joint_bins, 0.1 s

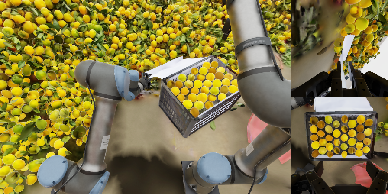R joints -90 -98 -64 -109 90 -32, 531 -452 632, -1 0 -100, 51 -86 0, 87. L joints -106 -145 -84 -150 -76 63, 727 -101 127, 81 -49 -32, 50 30 81, 18. Camera -154 -26 1125, 57 -3 -82, -2 -100 2

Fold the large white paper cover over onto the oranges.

128 128 128 128 128 128 254 129 129 128 131 128 134 52
